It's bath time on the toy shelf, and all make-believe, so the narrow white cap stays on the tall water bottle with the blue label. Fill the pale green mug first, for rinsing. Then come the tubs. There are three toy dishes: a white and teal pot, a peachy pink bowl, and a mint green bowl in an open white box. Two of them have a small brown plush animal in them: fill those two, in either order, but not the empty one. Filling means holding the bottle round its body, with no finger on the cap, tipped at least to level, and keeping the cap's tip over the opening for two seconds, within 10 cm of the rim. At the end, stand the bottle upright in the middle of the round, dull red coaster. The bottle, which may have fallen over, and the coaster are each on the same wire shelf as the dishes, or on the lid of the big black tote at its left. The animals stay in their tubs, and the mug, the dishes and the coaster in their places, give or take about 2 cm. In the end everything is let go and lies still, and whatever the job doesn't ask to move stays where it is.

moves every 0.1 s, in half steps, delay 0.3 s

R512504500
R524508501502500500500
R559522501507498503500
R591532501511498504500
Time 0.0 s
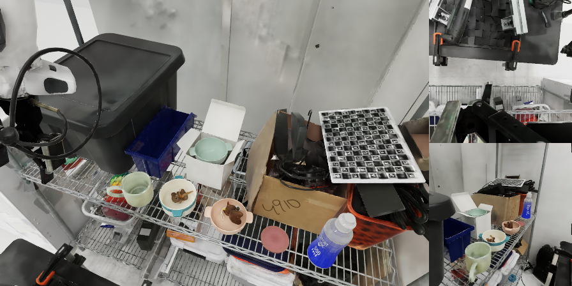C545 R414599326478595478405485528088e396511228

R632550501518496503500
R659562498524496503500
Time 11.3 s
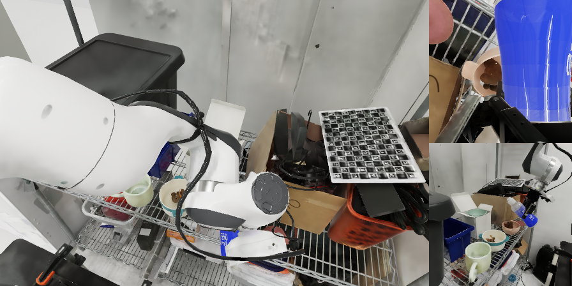C545 R510671345488594531404497472063e433539284

R404460543451480466490
R409464540452482464490
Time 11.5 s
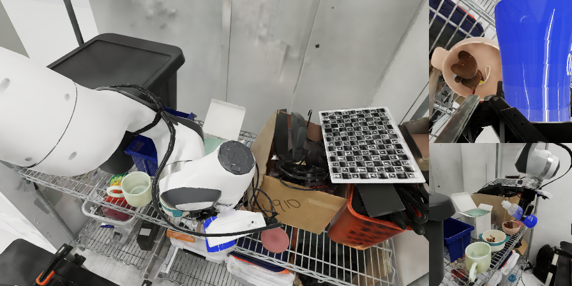C545 R501670347489597521406497465063e427536286

R409466538450482464490
R420468534452484462490
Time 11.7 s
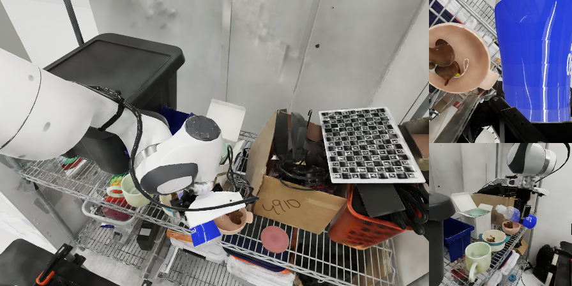C545 R488669349496600502411497455063e416534288

R435472532453486460490
R457474533460490462490
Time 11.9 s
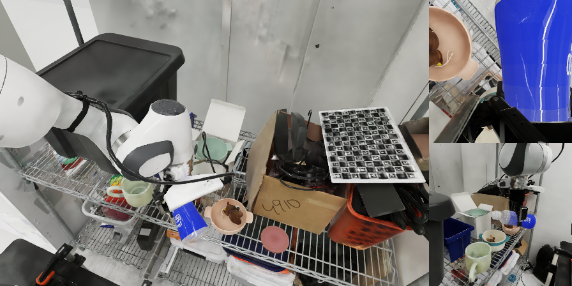C545 R477668351504599489414498448063e408533290

R474474538466494463490
R498474540477500469490
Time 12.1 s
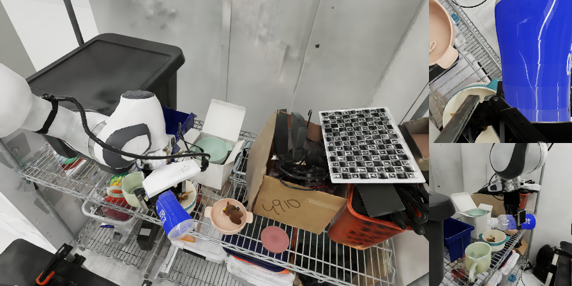C545 R467668351512596476418496442063e400534291

R512472543484504475490
R527472542494506480490
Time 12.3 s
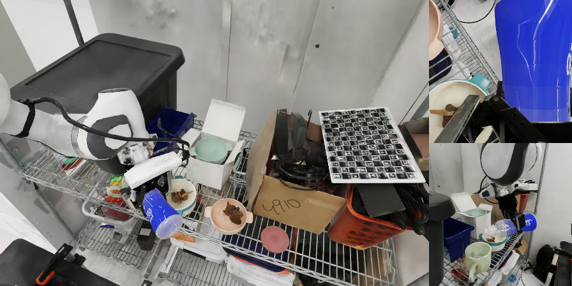C545 R461668350518593468421495439063e395535292

R533470543499508484490
R533468543503508486490
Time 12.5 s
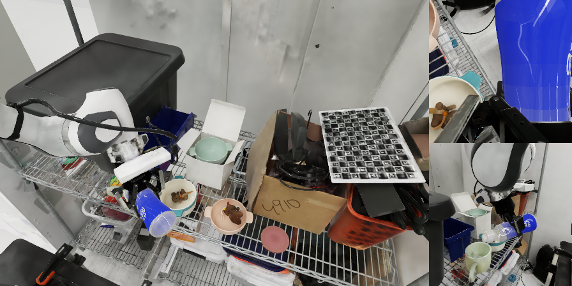C545 R457668350525589462423494436063e391537294

R529468542503508486490
R524470543503508486490
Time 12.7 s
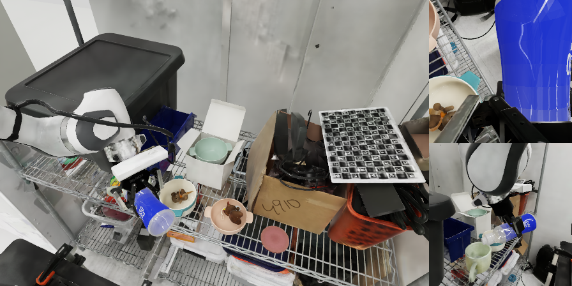C545 R456668350528587459423494436063e389539295

R522470543504508489490
R518474542504506489490
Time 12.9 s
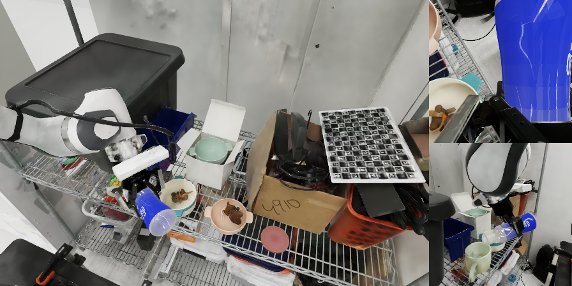C545 R457668350528586458423494436063e389539295

R513480539505502493490
R508484532503500494490
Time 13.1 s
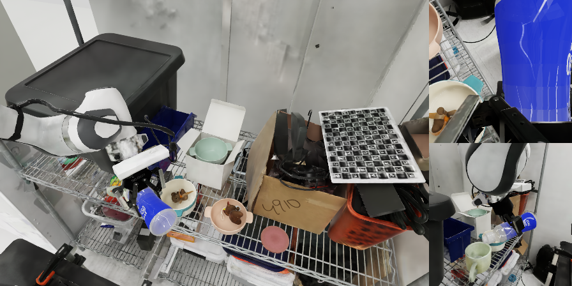C545 R458667350529586457422495437063e389539296

R502490523
R500496510
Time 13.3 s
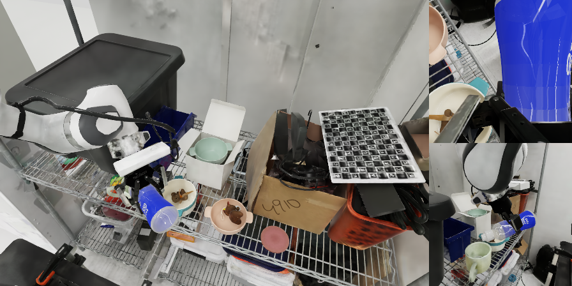C545 R459666351530585457421497438063e389540296

hold
hold
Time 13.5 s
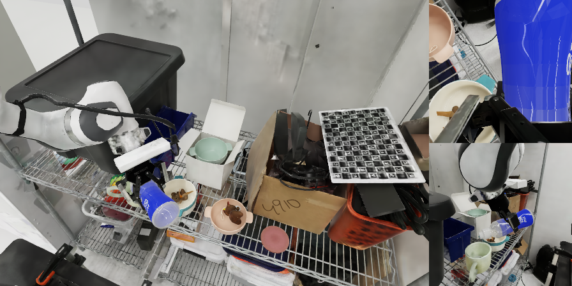C545 R460665354531585458421499439063e388541297

hold
hold
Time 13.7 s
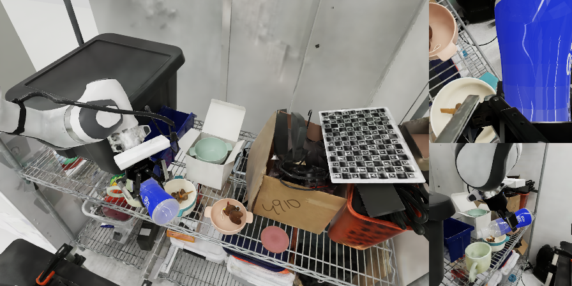C545 R460664356532585458421500439063e388541297

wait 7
R505500497506502503490
R511502498507504505490
R528504493518508512490
R540508491529512520490
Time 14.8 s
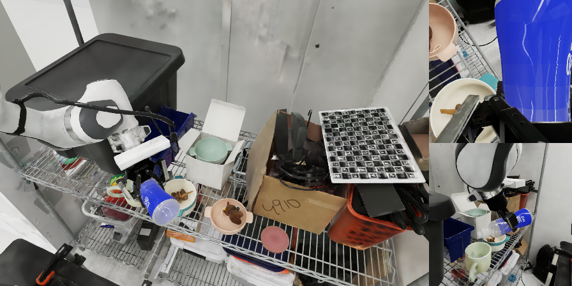C545 R460664355532585458421500439063e388541297

R554510482536520527490
R562508475537522531490
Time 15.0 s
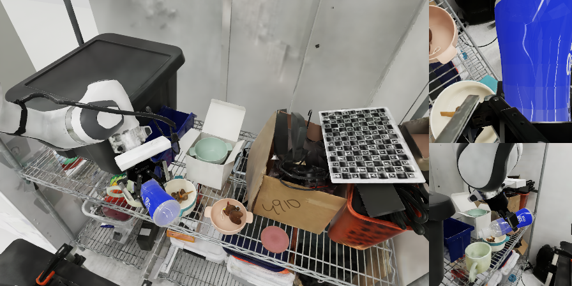C545 R461664355532585458421500439063e388541297

R560508475526522525490
R551508477517522518490
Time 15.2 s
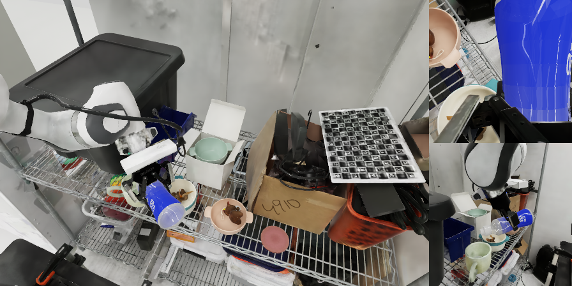C545 R466665354529588462418501442063e392540297

R548512481501520506490
R548520483486518497490
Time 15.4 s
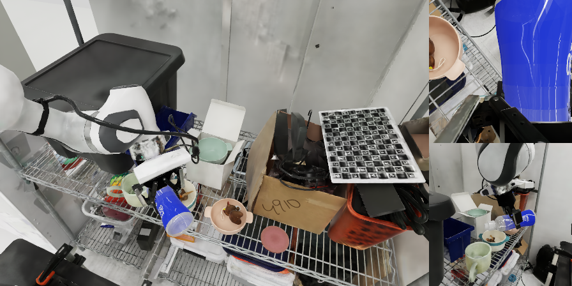C545 R472666351521592466415500448063e397538295

R545522488477514492490
R550524493472512485490
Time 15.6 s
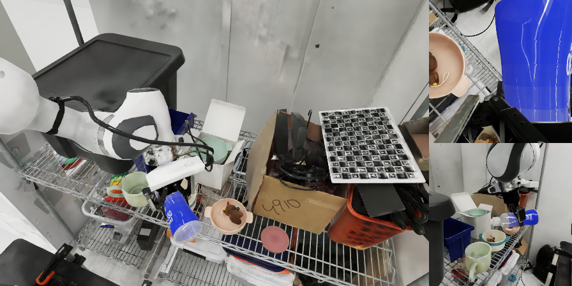C545 R478666347517593467412499453063e401538295

R545522500475508483490
R538518505478506486490
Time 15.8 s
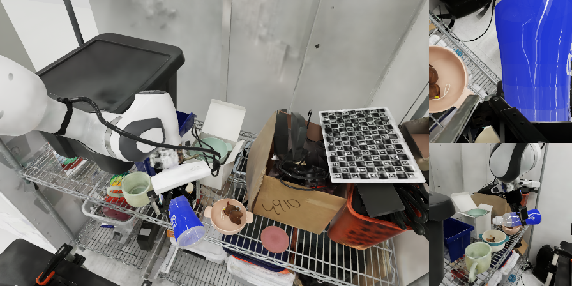C545 R480666344515592464410498457063e403539296

R529512510486504489490
R520506510493502495490
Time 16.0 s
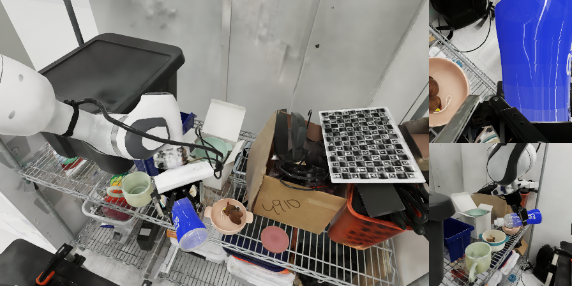C545 R482667343516590459409497459063e403541298

R516502511
R513498509
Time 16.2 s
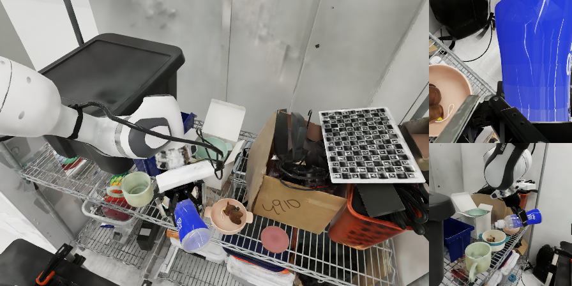C545 R485669342519586453408498460063e403546301

R511498508
R509500508
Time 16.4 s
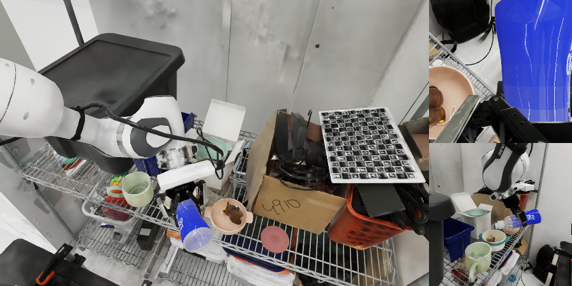C545 R486670342520585452408499460063e402547302

R509502508
R505504505
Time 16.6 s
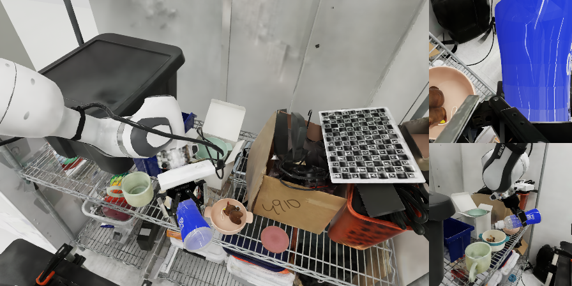C545 R486669342520585451408499460063e402547302

R503504505
R500504502
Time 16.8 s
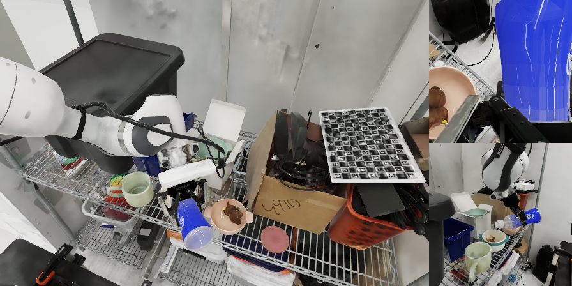C545 R487669343520585451408499461063e403548302

R498502502
R496502501
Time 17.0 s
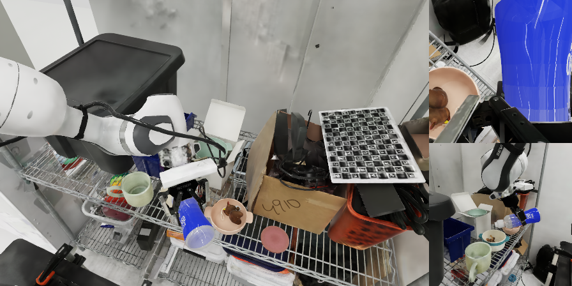C545 R487669343520585451408499461063e403548303

R496500501
R496500501
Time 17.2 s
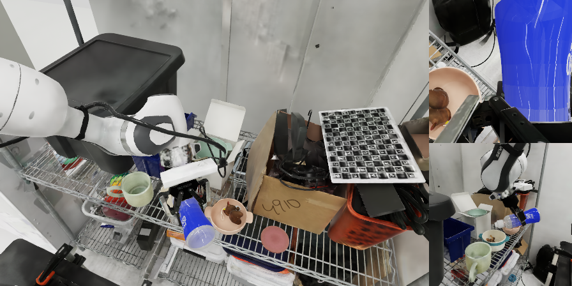C545 R488669343521584450408499461063e403549303

hold
hold
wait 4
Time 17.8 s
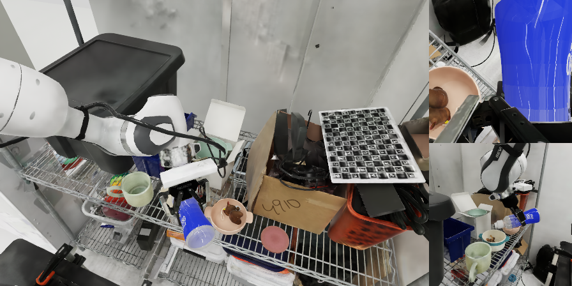C545 R487670343520585451408499461063e403549303

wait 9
R507502495504502501490
R513504494509504504490
R535504486523508508490
R555506480538512513490
R574504465544518516490
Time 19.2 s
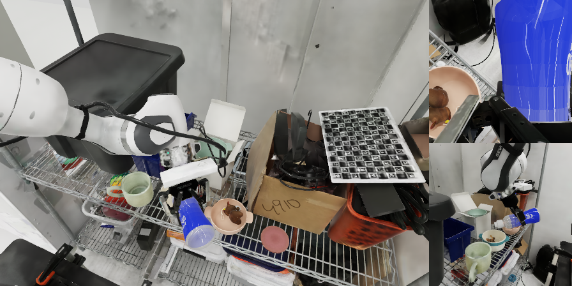C545 R488669343520585451408499461063e404549303

R584500453543520520490
R582498446530520516490
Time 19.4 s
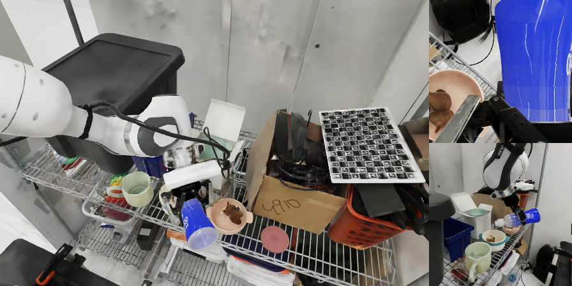C545 R490670343518587454407500464063e406548302

R577500450518518512490
R575508451496514501490
